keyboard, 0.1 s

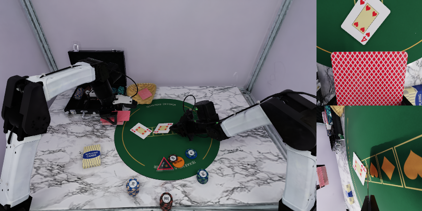R 69 586 530, -76 51 40, 49 86 -16, 0. L -180 538 546, 18 98 0, 2 0 -100, 63. Camera 637, 1 65 76, 100 -1 0

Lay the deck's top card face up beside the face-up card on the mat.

R> d2 f2 w1 k1 e1 L> x5
